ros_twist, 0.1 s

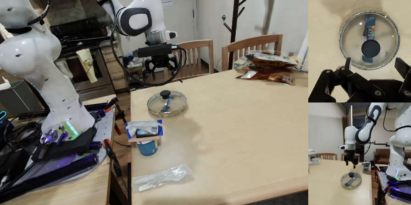R 424 86 156, 3 -2 -100, -91 42 -3, 88. Camera 316 -581 475, 5 84 -54, 97 -17 -17

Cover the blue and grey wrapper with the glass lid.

twist: {linear: {x: -0.001, y: 0.002, z: -0.009}, angular: {x: 0.03, y: 0.01, z: 0.02}}
gripper: {position: 0.088}
